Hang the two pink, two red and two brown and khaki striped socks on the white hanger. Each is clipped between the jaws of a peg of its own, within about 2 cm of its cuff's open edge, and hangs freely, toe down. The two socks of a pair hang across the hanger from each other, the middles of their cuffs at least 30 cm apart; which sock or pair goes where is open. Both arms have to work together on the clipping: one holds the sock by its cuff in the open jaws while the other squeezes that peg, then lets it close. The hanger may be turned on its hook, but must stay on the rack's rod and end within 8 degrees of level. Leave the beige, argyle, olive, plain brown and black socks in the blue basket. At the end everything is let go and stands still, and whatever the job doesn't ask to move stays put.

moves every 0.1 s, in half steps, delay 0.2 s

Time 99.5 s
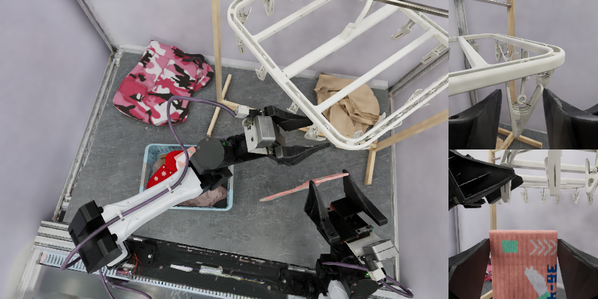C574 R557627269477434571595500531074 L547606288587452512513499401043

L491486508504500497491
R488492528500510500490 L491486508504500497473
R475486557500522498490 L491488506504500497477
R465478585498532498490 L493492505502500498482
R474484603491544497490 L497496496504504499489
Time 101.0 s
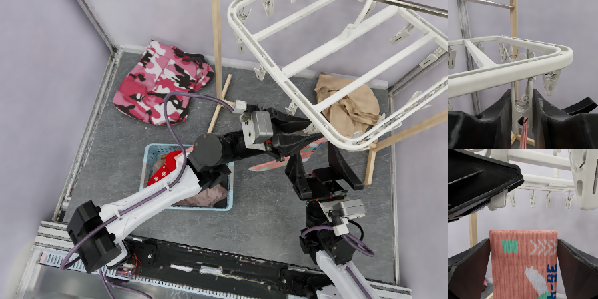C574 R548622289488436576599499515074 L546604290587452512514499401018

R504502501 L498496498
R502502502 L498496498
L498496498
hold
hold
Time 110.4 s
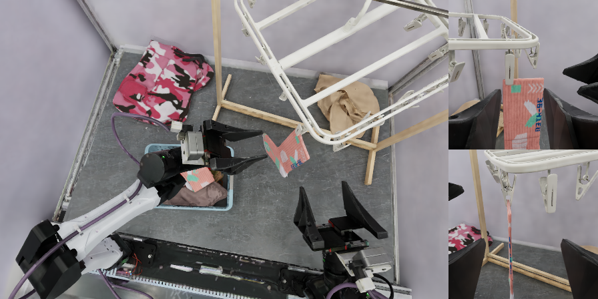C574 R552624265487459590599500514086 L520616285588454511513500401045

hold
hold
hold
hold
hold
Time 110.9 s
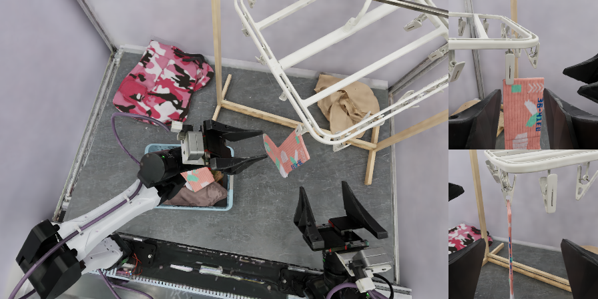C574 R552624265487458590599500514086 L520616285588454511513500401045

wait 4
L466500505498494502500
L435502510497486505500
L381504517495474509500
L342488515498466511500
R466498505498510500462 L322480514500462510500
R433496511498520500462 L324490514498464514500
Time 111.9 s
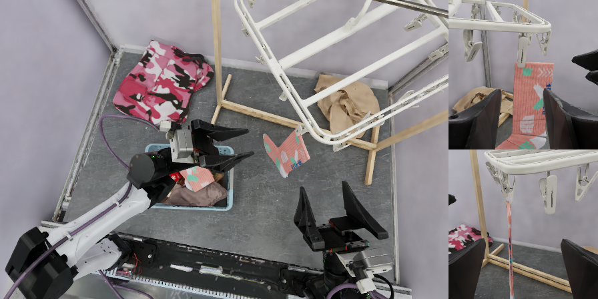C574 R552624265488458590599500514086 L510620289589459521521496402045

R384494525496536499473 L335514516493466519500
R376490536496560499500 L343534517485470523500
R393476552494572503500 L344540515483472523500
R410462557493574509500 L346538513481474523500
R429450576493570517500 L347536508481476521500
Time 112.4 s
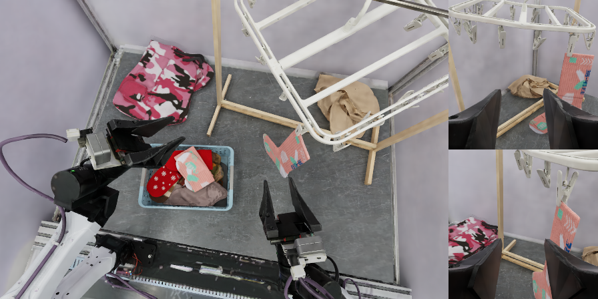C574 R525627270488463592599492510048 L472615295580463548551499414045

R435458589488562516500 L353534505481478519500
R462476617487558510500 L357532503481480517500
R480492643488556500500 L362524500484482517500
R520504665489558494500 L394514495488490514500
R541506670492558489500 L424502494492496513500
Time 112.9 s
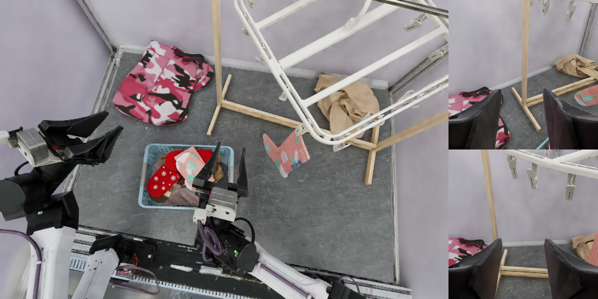C574 R504619289526467591596501473048 L436620301565476572574498433045

R538508638492548485500 L470490489500506512500
R529506605493538483500 L499480484504510512500
R513508557491522481500 L510480484506510509500
R506504527491510483500 L510480486505506507500
R502504510492504485500 L506480489505504507500
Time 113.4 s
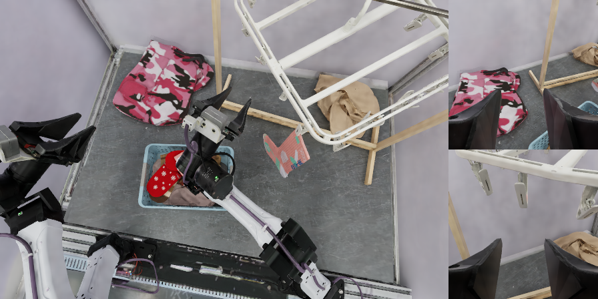C574 R510619317555469577582504443048 L422624302561483578578496438045

R501502508492502489500 L507480491505504507500
R501502508492502489500 L505482491505504505500
R501502508492502489500 L503490493
R501502508494502489500 L501498496
R501502508494502491500
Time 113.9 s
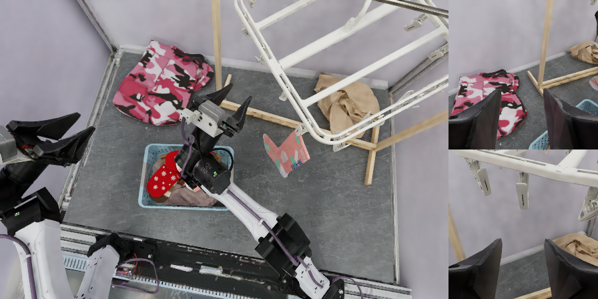C574 R510619318556468577581501441048 L423621301563483576577499436045

R501500506497500492500
R501500506
hold
hold
R498494498
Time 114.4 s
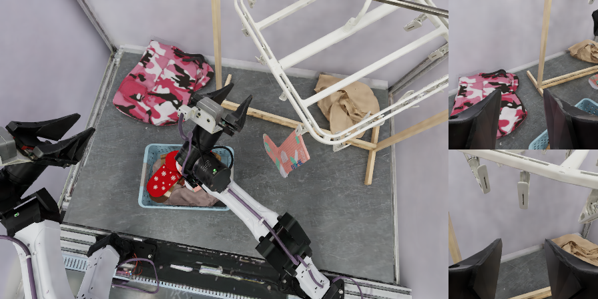C574 R510620319556469577580496440048 L423621300564483575576500435045

R500492498
R500492498
R500492498
R500492498
R501492496
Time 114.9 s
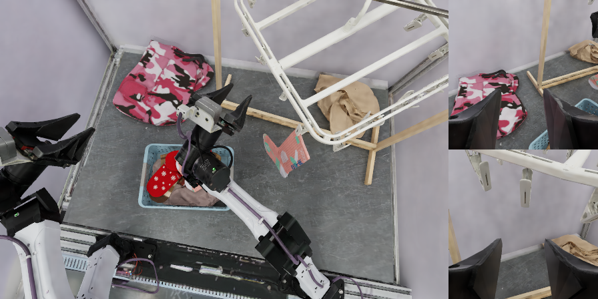C574 R510620319555469577580494441048 L424621300564483575576500435045

R501494496
R502494498
R517484519504504501514
R533474541508508501514
R553466564510510500510
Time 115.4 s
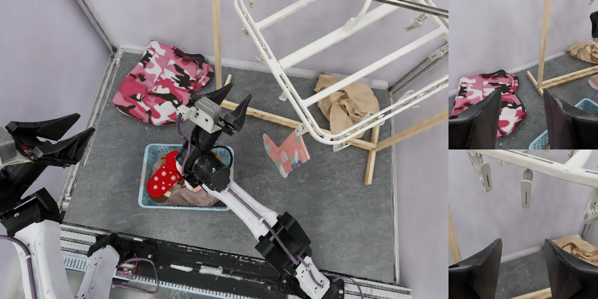C574 R510620320555468577581495441050 L424621300564483575576500435045

R562472583510512498500
R552502595501508492500
R538522599494502491500
R524532589490498489500
R519526578493496493500
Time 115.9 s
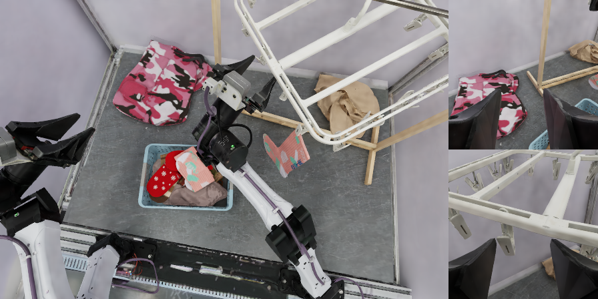C574 R524609329562463569576504435061 L424621300564483575576500435045

R509520555495496495460
R502518538497496496460
R496522525497498496462
R493522517498500498488
R492520513498500500492
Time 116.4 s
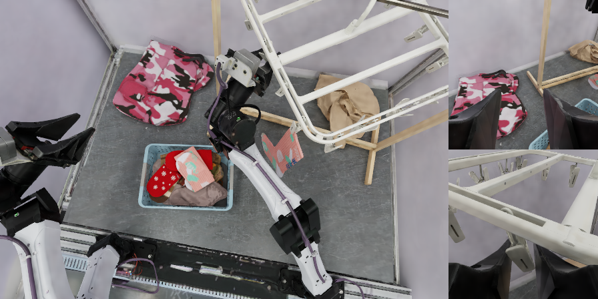C574 R528611339559463571577499436022 L424621300564483575576500435045

R494520511
R496520499505500495500
R498520486510502488500
R500518474516502483500
R499512466517502479500
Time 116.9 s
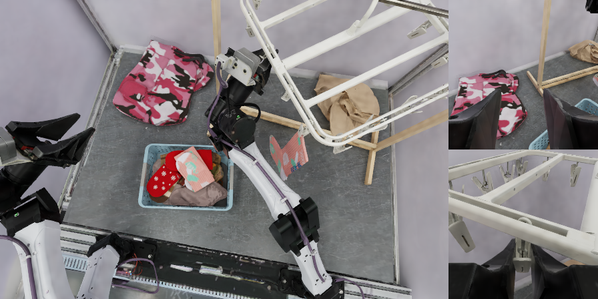C574 R528611339559462571577500436015 L424621300564483575576500435045

R504506449510500486500
R513494431503500493500
R525480415496502503500
R531466404498500511500
R540462398499502516500
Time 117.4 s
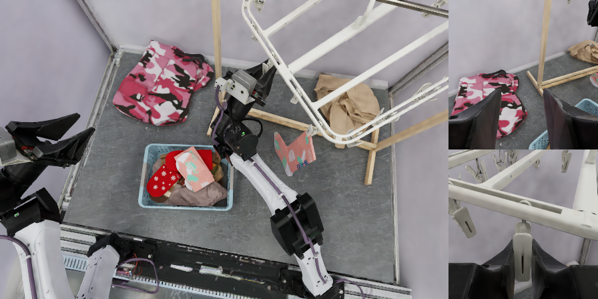C574 R530618335555454570577494436015 L423621300564483575576500435045

R555470398497504521500
R570476406499504520500
R577484413501502516500
R577488427508494513500
R577486437515488508500
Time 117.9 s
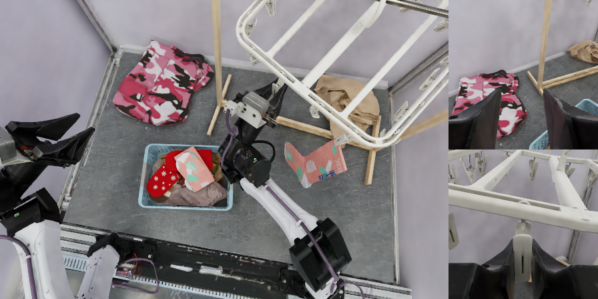C574 R534615321554458573578492438014 L423621300564483575576500435045

R574484454525480502500
R565480463530472497500
R554476471534462495500
R545474475532456495500
R539472478530452497500
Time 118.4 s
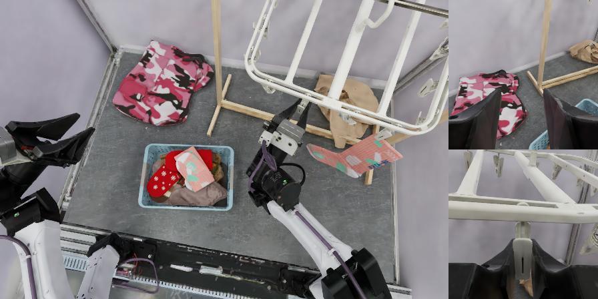C574 R547616311546454576583494445015 L423621300564483575576500435045

R535474480526450498500
R530480485522448500500
R526488488518448499500
R525494492512448502500
R521496495506448501500
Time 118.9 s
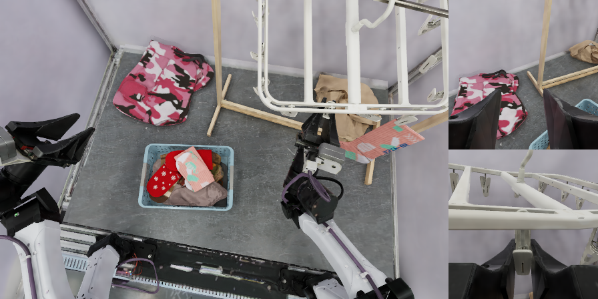C574 R557613309525441577594497467015 L423621300564483575576500435045

R522498497503448504500
R521498495503448504500
R520500497501448504500
R518504501501448504500
R519504503501448504500
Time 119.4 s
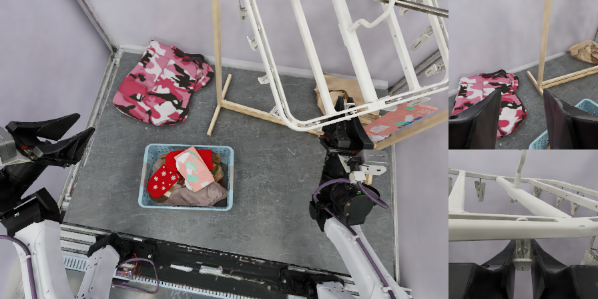C574 R565612309504438579600498494015 L423621300564483575576500435045

R519500505501448504500
R520496511503450504500
R522486511505450503500
R527478514507448503500
R533472517507448503500
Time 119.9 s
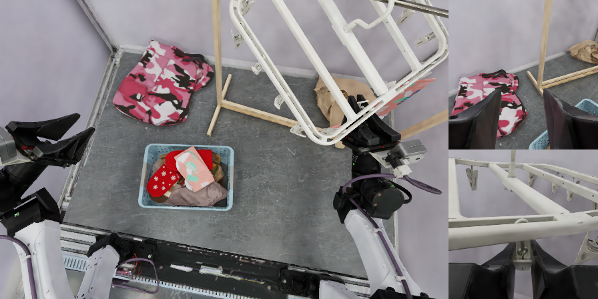C574 R573616313482442579598500522015 L423621300564483575576500435045

R527470516506454501500 L534492511502514498500
R518472511504462499500 L566484522503528495500
R500476498506474499500 L616470538505550491500
R491478491508484499500 L649448545510564488500
R490480489508494501514 L664426549516572487500
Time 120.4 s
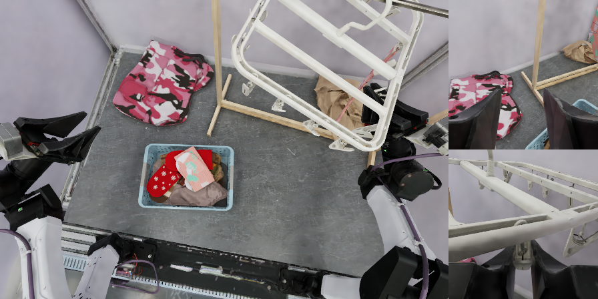C574 R581616319463444574589502546015 L429623303569483570571496430045

R494480491510498500514 L669414544522572484500
R514488471506504501511 L666412538523572482500
R529496451500508500500 L667412532523574480500
R543510428494512499500 L662414527521574480500
R550516411491512497500 L659418521519574481500
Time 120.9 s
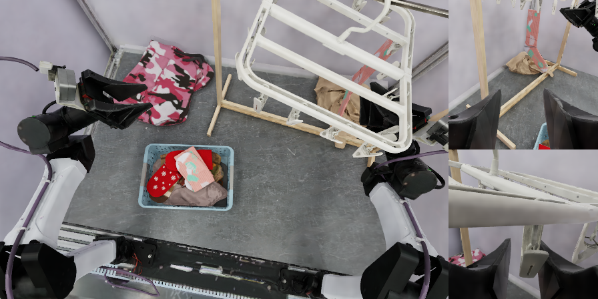C574 R580616317458445572585502552028 L461618316592475531530491405045

R552516392486508490520 L629432506514560488500
R550524383481502485520 L600446492511548492500
R522518363484506488515 L551462480506530497500
R490510348491510491500 L522468476504516499500
R448496340499518496500 L506482477502508502500
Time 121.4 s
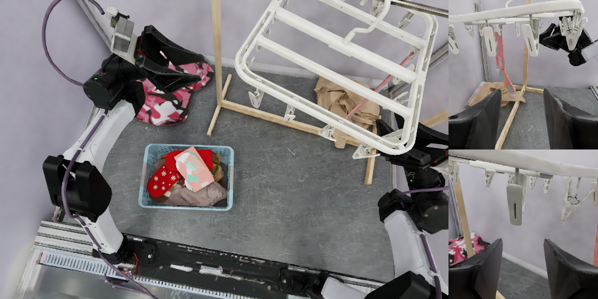C574 R592620300460454580589503546047 L488608326593464493492497400045

R434484342508526497500 L505488481503506504500
R420482365506534501500 L505488481503506504500
R411490389503540508500 L505488481503506504500
R407500428500546514500 L505486483504504501500
R413516461496552523500 L504486487
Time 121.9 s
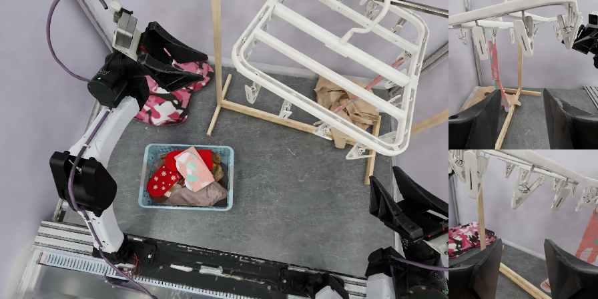C574 R578616267464456582593492536048 L489607325593464489488497401045

R456544503482554529500 L504490489
R490562526470564527500 L501490492
R526556526472570513500 L499494496
R545540517478568502500 L498494498
R554526510486560498500 L498494498
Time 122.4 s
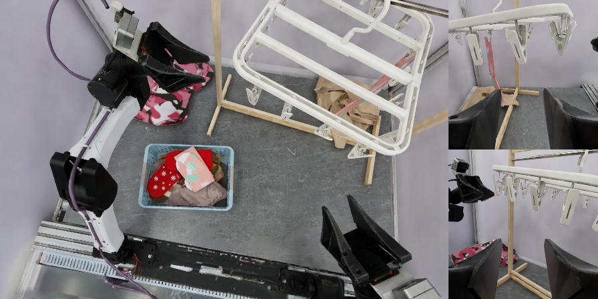C574 R552612256468447579593498536048 L490606323593465487486499401045

R567514512491552497500 L498494498
R565506512496542499500 L498496498
R543500505498528498500 L498496498
R531496501500520500500 L500496498
R524494498502516500500 L500496498
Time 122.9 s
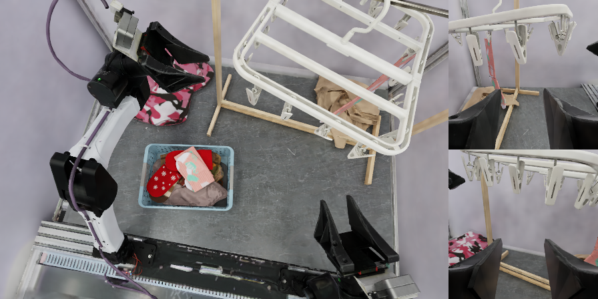C574 R555617257485454587599500517048 L490606323593465487486499401045

R518492497502510500500 L500496498
R510492496502506500500 L500496498
R503492495 L498496498
R500496498
hold
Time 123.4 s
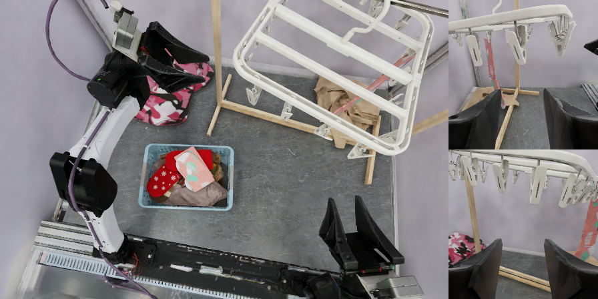C574 R559616258492454588600499509048 L490605323593465487486499401045

R496502499
R496502499
R496502501
R494502501
R496502503
R496502503
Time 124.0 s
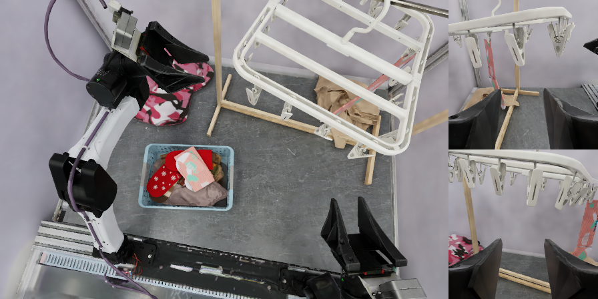C574 R559616257493453588600500508048 L490605322593465487486500401045

R496502503
R498502502
R498504502 L525494504500502500517
L550488506500502498517
R498504502 L580480505500504498512
L601480508499504496500
L603488514495502497500
L599502527491498497500
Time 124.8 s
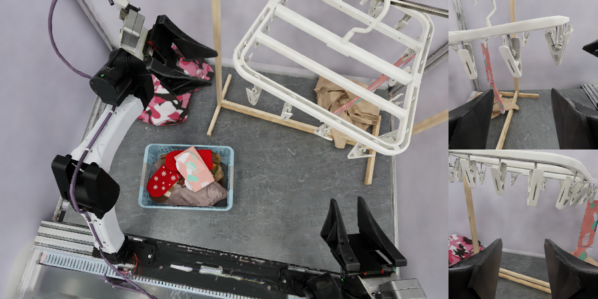C574 R559616257493453588600500508048 L496601320592465483483503401061

L589520536486494500500
R498502502 L581526538486492500500
R498502502 L556528534488492500460
L535526527492494499460
L521526527494494499464
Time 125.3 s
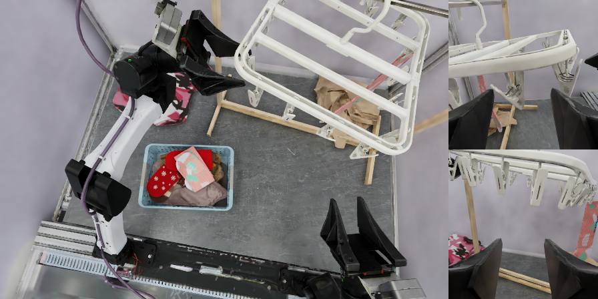C574 R559616257492453588600499508048 L511596317591464480480504402057

L514524526494496499490
L514524526494496499490
L514524524492496499490
L520524509492490501490
L526526496492486501490
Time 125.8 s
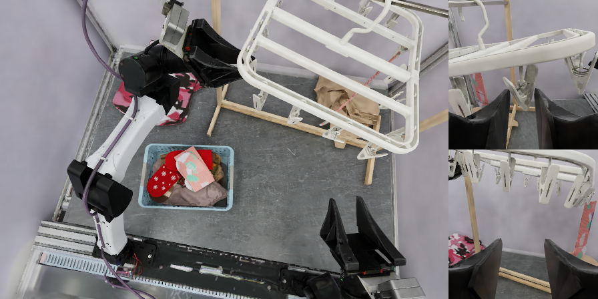C574 R559616257492453588600499509048 L513597318591464482482504402026

L530524475492480501490
L532500448500478498490
L532480432507474495490
L533472428511468494490
L540482435510464496490
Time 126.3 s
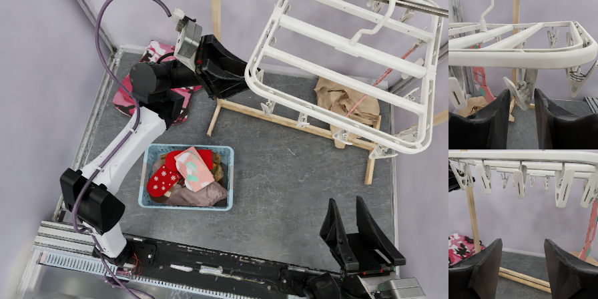C574 R559616257492453588600499509048 L517603315593465492489495401025

L546498446506462499490
L550506456504462501490
L551510461502460502490
L553512467502460500490
L554512473502460498490
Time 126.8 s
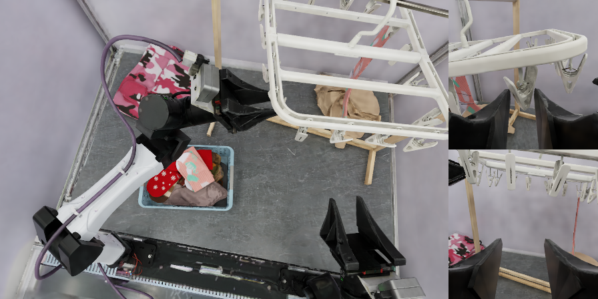C574 R559616257492453588600499509048 L526598298593463505505499400025

L557510479503460495490
L558508483505460493490
L556504485506462489490
L561506486508464487490
L559508489509484480490
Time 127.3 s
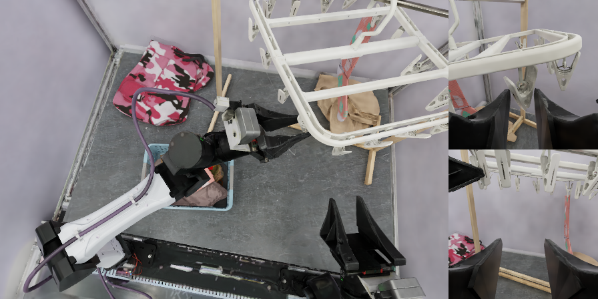C574 R559616257492453588600499509048 L538599288589461523524499403025

L557506489512502474490
L539492492515520467490
L525476490514532461490
L510462484513548457490
L497456484511558458490
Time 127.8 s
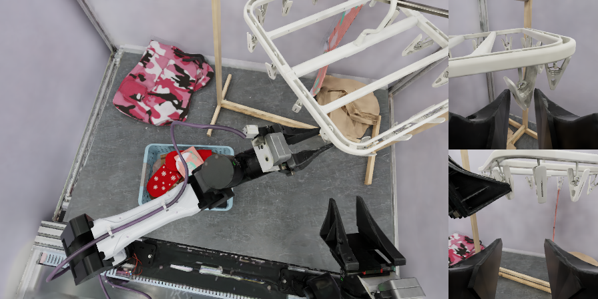C574 R559616257492453588600499509048 L550605285585455527529498404025

L490460485511560466490
L487470484508558476490
L487482484506544487490
L490490485505528493490
L494500491504516497514
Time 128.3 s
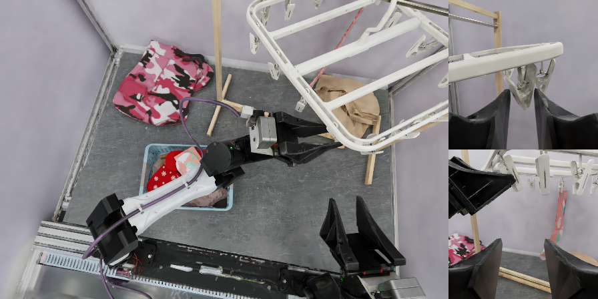C574 R559616257492453588600499509048 L551600284580440502502499400025

L499506494504512499500
L501506494504510499500
L501506496504508499491
L502504498504506499490
L500502500504504497492
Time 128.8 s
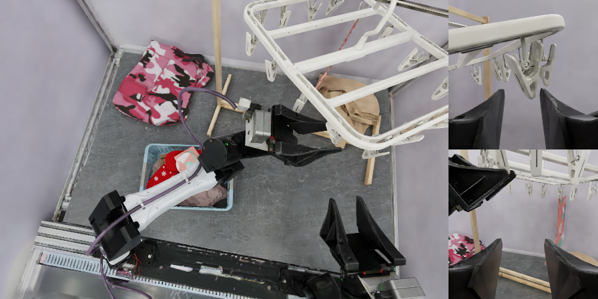C574 R559616257492453588600499509048 L550599283579438496494498400037

hold
hold
hold
L472508502
L444520505
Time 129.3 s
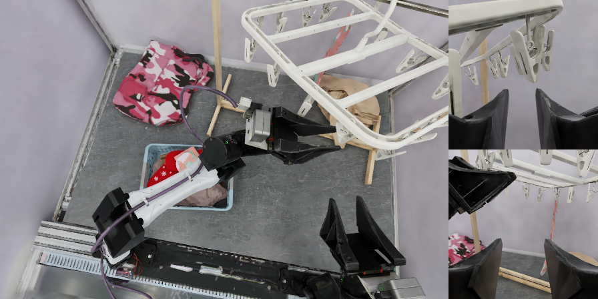C574 R559616257492453588600499509048 L550600283578438493491500400028

L414534508499498506500
L391526503502498510500
R479480518504506499510 L363512494504496528519
R459460533506514501510 L348510486507494545519
R438434553510522500507 L357540495494474564540
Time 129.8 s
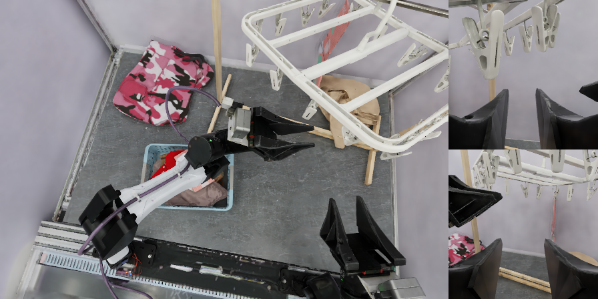C574 R559616258492454588600499509049 L540610288582443497493496400030

R444406554517534503500 L377576506484454578540
R478388540524542508500 L406626521469436586532
R500382522529542516500 L420668541460424593511
R522404497525530516500 L417698562453412599500
R531426481521520517500 L407712564449406601500
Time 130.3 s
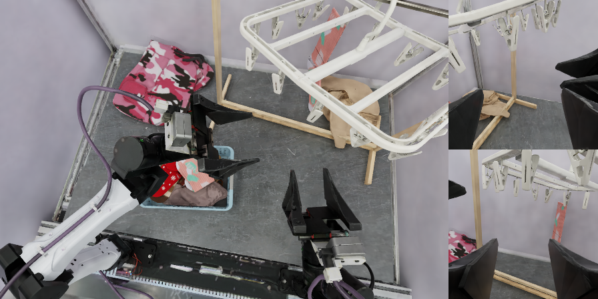C574 R540612272494457590600492502057 L513607287594469515515497401085

R536450474516512514500 L399704551445404596500
R527462477512508510500 L387676540445402586500
R518470483509504507500 L379644532444400568500
R514476486507502505500 L379630528440396554500
R510478486505502505500 L386630520433394539500
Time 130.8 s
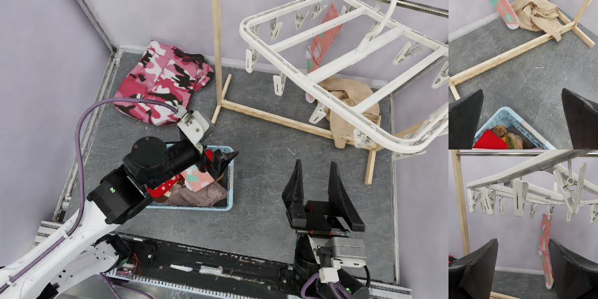C574 R542604273505450586600496492057 L499636296574526561566488426085

R506484489 L391628514430392531500
R501492496 L393622503431392523500
L392612497434390521500
R497506505 L392606493436392518500
R497506505 L387602492436390520500
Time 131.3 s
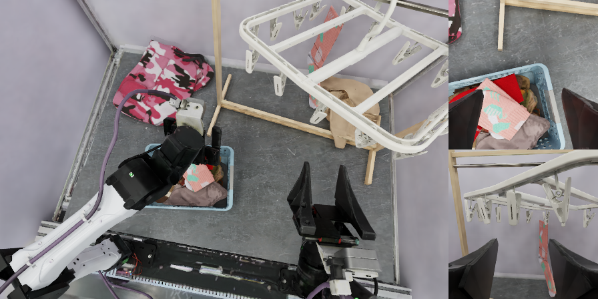C574 R544600270508447585600500491057 L485657301525566571597485481085

R497506505 L400582484446408519500
R496504503 L415564477454426517500
R498504502 L438536469472454515500
R498504502 L457514472484474513500
L472504474491488509500
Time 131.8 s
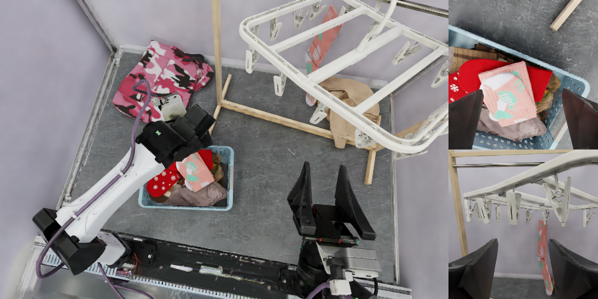C574 R544600270508447585600500491057 L472673304486587547592494539085

R498504502 L478500479493494509500
L481500483495496509500
L481500485495498509500
L484500486495500509500
L487500492497500509500
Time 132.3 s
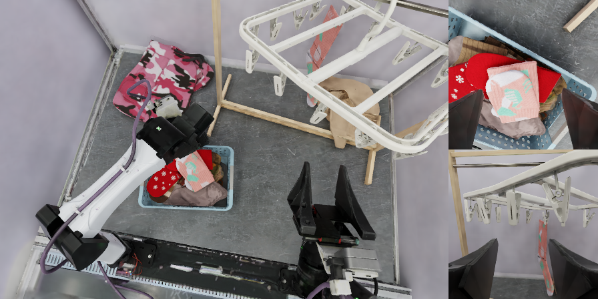C574 R544600270508447585600500491057 L470674302481589542588496547085

L491498495
L494498501
L499498504
L499500504
hold
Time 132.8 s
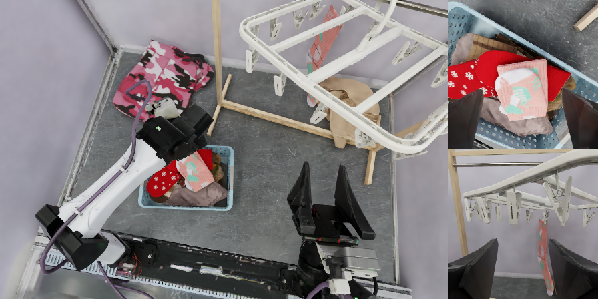C574 R544601271508448585600500491057 L467674300478589540588501547085

hold
hold
L502504502
L502504502
hold
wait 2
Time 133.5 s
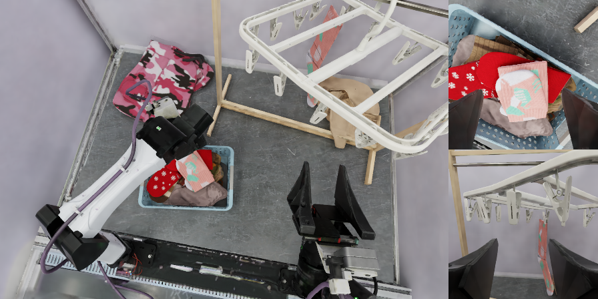C574 R544601271508448585600500491057 L467674301477589541588501547085

hold
R508494497500498500500 L498520500492494501500
R517486493498496500500 L494538503485488505500
R521480491498494500500 L495548505481486505500
R528470485500492502500 L495546505481484505500
R526464486500490502500 L496538499486488500500
R522466488500488500500 L499532494491492497500
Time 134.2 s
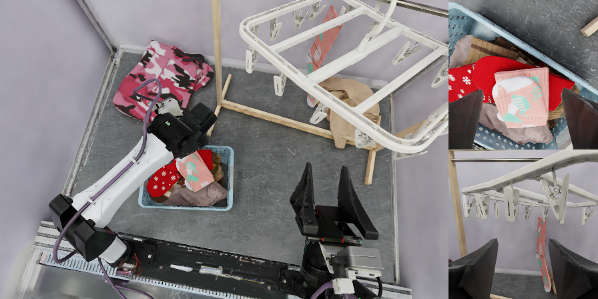C574 R546601270507449586600498491057 L467680302472589535586507550085

R519470491498488498500 L502532489495494495500
R519470493498486500500 L502540489495496495500
R516472499496486499500 L502532489495496495500
R517470503496484499500 L505520495497498492500
R509470521496486501500 L507510495499498492500
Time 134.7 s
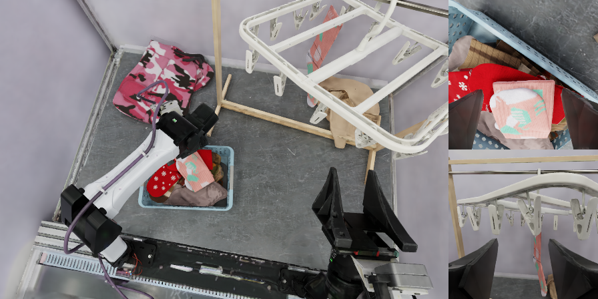C574 R553594267505449586600500494057 L466686302469590531584511553085

R499472535498486500500 L505508493497498492500
R488478553498488500500 L503508491495498495500
R484484563498488500500 L503506491495498495500
R486480563500490502500 L501506492497498494500
R492472552505492503500 L499504494
